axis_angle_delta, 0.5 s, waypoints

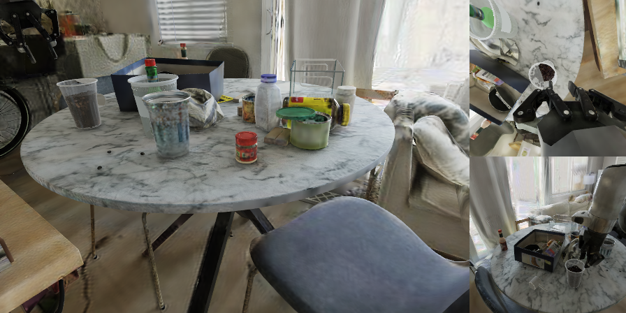R 332 140 192, 17 0 -99, -89 44 -15, 40. Camera 55 -646 253, 71 55 -44, 60 -80 -3

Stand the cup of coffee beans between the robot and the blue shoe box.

position: 0.2 0.3 0.0; rotation: 0.09 0.91 0.41 0.6; gripper: 4.0
